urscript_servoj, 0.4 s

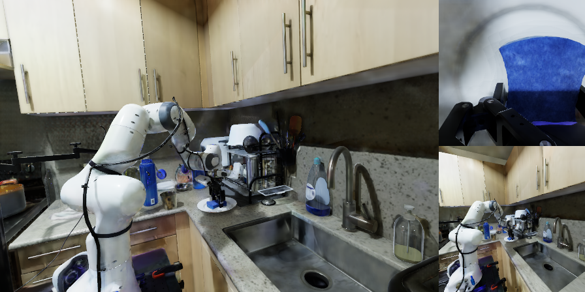R joints 42 36 -7 -102 4 138 29, 535 386 164, 1 0 -100, -3 100 0, 73. Camera 36 -669 632, 45 89 -11, 89 -46 -6
servoj([0.7335, 0.6225, -0.1202, -1.7822, 0.0752, 2.4020, 0.5057])
rq_move(36)

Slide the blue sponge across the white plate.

servoj([0.7128, 0.5397, -0.1300, -1.8969, 0.0741, 2.4321, 0.5069])
